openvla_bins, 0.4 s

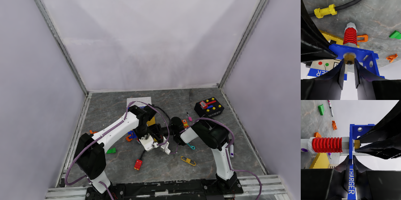R -27 188 853, -97 20 -15, -1 -64 -77, 6. L -65 186 827, 1 60 80, -85 43 -32, 22. Camera 893, -2 -66 -76

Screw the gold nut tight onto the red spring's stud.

129 128 128 128 129 129 0 127 128 128 128 129 128 106
